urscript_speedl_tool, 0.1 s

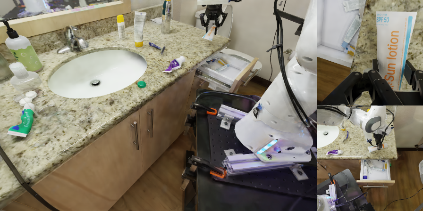R 304 310 873, 15 98 -8, -87 17 46, 39. Camera 368, 4 72 70, 100 -5 0

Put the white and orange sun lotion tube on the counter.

speedl(in_tool([0.000, 0.028, 0.082, -0.02, -0.01, -0.01]), a=5)
rq_move(254)
